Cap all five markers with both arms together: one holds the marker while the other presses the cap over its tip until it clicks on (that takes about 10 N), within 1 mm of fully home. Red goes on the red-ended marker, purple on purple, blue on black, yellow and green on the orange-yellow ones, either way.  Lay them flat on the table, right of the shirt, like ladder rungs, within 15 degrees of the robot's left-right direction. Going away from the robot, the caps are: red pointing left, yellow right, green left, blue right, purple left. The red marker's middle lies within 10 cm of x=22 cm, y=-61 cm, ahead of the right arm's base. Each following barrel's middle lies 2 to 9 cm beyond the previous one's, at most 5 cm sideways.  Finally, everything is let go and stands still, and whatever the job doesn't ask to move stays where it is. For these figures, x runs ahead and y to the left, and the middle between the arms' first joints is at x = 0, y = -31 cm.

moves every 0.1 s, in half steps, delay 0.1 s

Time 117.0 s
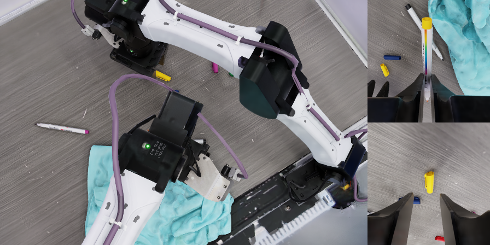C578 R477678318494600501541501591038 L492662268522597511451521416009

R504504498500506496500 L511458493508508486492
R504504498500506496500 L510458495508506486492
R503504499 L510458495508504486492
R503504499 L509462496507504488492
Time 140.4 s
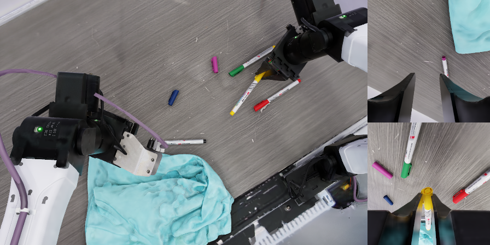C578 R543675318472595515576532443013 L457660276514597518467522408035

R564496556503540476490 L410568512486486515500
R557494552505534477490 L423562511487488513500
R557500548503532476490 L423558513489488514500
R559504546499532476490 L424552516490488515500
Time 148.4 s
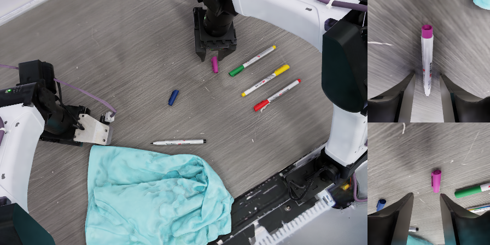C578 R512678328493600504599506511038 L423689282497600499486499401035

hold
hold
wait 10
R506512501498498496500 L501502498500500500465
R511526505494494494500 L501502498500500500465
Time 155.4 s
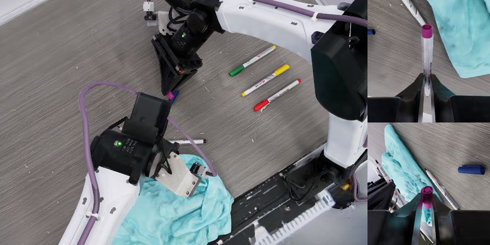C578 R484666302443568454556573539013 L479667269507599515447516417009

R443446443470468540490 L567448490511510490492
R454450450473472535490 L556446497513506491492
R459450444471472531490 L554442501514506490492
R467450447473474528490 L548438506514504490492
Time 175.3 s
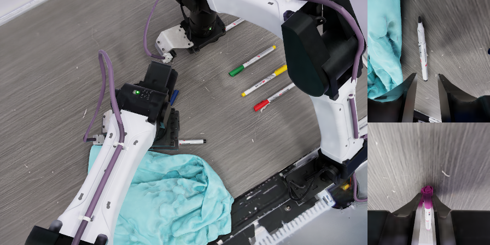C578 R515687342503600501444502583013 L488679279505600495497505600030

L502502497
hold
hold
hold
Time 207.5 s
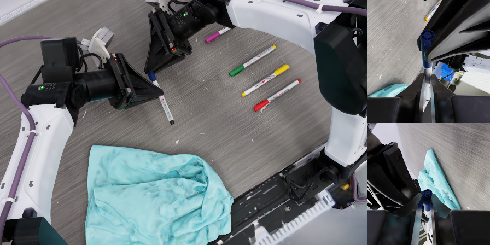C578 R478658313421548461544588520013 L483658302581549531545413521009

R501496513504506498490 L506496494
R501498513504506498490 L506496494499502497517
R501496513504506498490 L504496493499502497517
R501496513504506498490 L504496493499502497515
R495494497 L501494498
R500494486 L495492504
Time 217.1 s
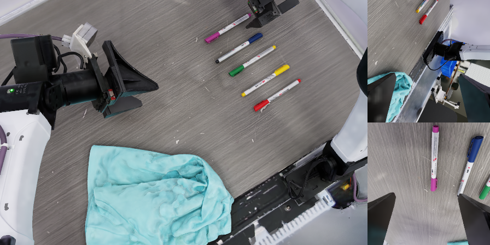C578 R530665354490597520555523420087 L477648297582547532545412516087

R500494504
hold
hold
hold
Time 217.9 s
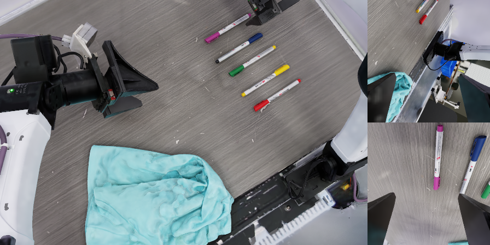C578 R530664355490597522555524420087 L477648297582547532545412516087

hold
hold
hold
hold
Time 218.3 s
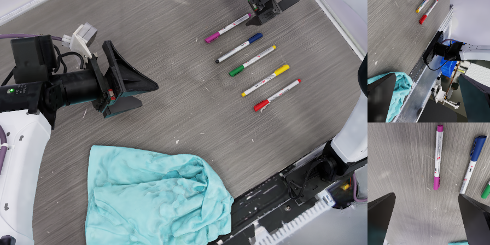C578 R530664355490597522555524420087 L477648297582547532545412516087

hold
hold
hold
hold
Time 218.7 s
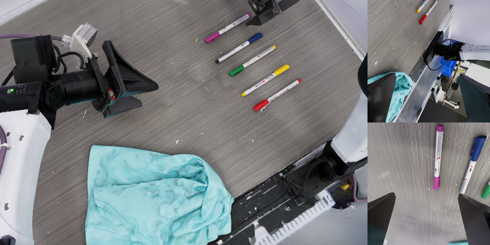C578 R530664355490597522555524420087 L477648297582547532545412516087

done
